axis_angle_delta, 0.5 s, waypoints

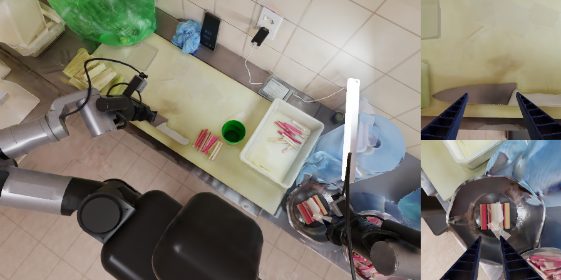R 303 -331 132, 17 29 -94, 86 -50 0, 31. L 292 397 122, 52 2 -85, 4 -100 0, 78. Camera 134 15 962, 21 14 -97, 55 -83 0

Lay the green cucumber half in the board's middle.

right position: -1.5 -0.8 1.6; rotation: 0.00 -0.71 0.70 0.4; gripper: 3.2
left position: -3.4 6.7 -0.8; rotation: -0.03 0.10 0.99 6.5; gripper: 7.4
